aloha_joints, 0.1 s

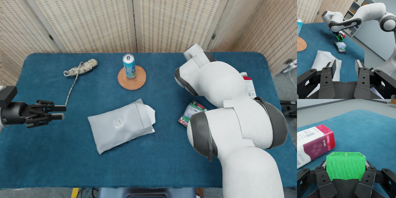R joints 12 59 -13 -77 -30 89 99, 559 -388 27, -57 -66 -50, -76 65 0, 59. L joints 29 6 13 -134 -55 81 68, 395 316 263, 14 -96 -26, -78 -27 56, 40. Camera 199 -2 858, 39 1 -92, 3 -100 0
[0.499, 0.103, 0.235, -2.345, -0.965, 1.408, 1.180, 0.47, 0.202, 1.037, -0.218, -1.336, -0.522, 1.558, 1.729, 0.70]

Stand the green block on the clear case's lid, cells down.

[0.499, 0.103, 0.235, -2.345, -0.965, 1.408, 1.180, 0.47, 0.206, 0.984, -0.220, -1.366, -0.531, 1.538, 1.717, 0.23]
